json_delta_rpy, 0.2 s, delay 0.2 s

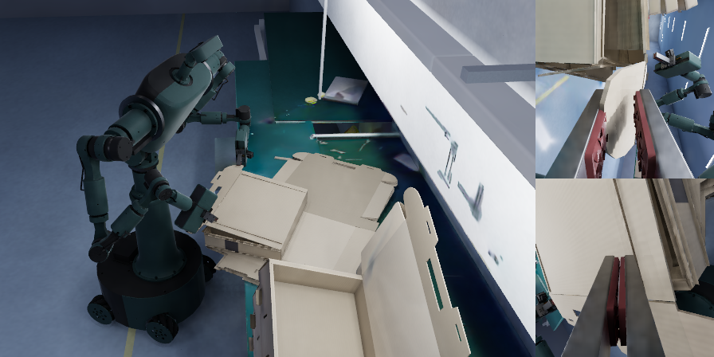R 262 -232 158, 27 61 -75, -30 -68 -67, 0. L 184 180 112, 27 -95 -17, 5 -16 99, 12. Camera 910 -1477 1277, -28 78 -56, 94 34 0

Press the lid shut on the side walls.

{"right": {"position": {"x": -0.3, "y": 10.4, "z": -5.5}}, "left": {"grip": 0.12}}
